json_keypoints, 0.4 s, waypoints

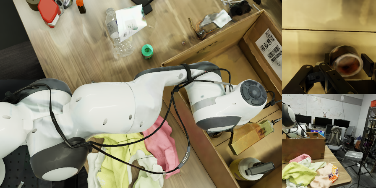R 752 140 46, -3 -13 -99, -85 -51 9, 54. Camera 494 0 1089, 0 25 -97, 100 -1 0
{"arm": {"points": [755.5, 155.5, 165.3, 783.3, 159.2, 42.9, 720.1, 121.1, 49.8]}}

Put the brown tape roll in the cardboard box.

{"arm": {"points": [761.5, 152.7, 157.4, 774.0, 143.0, 37.2, 744.2, 126.3, 40.4]}}
